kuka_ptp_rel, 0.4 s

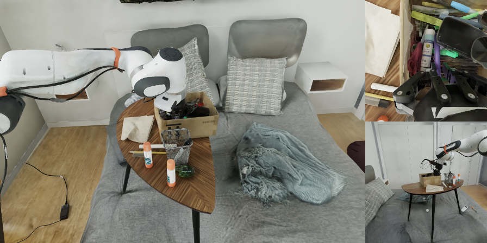R joints -8 56 8 -52 11 116 95, 831 14 65, 18 28 -94, 97 -21 12, 22. Camera 462 -728 652, 38 72 -58, 88 -47 0

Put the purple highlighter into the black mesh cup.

PTP_REL {A1 0.01, A2 -0.10, A3 -0.08, A4 -0.08, A5 0.08, A6 -0.05, A7 0.00}
GRIP(21.9)
